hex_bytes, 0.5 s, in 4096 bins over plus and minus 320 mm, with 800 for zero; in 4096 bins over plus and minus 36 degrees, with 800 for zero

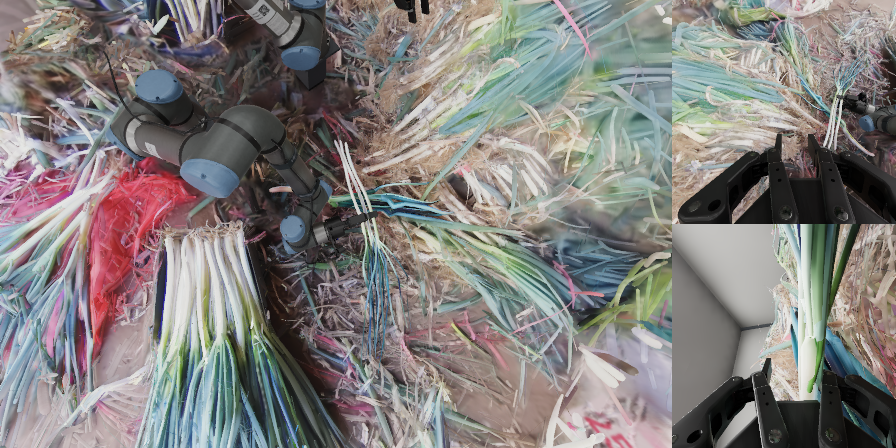R 177 1195 315, 94 -10 31, 5 98 17, 52. L 227 724 692, 33 86 -39, -78 1 -63, 36. Camera 1342, 4 97 23, 100 -4 0

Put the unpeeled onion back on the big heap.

7F97D27FF86F7E580A67D80080080080080080097E
